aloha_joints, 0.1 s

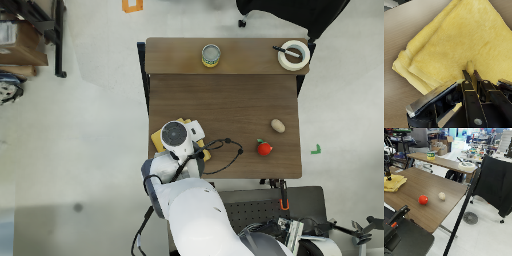R joints 39 43 -11 -115 16 158 36, 517 265 45, 0 0 -100, 33 95 0, 9. Camera 419 225 1095, 16 -1 -99, -2 -100 0
[0.681, 0.758, -0.186, -2.012, 0.273, 2.749, 0.621, 0.10]

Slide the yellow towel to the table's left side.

[0.681, 0.757, -0.184, -2.018, 0.277, 2.761, 0.620, 0.00]
